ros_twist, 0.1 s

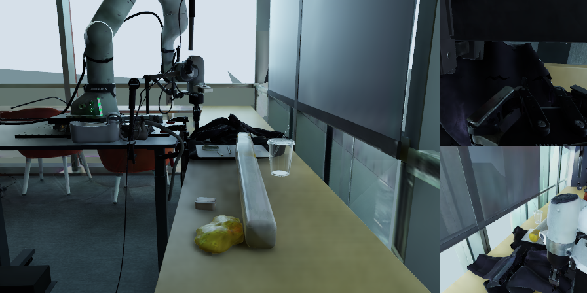R 390 245 72, 0 0 -100, -8 100 0, 30. Camera 512 -1566 365, 0 98 -22, 100 0 0

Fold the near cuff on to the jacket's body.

twist: {linear: {x: 0.074, y: 0.085, z: 0.059}, angular: {x: -0.02, y: 0.02, z: -0.09}}
gripper: {position: 0.030}
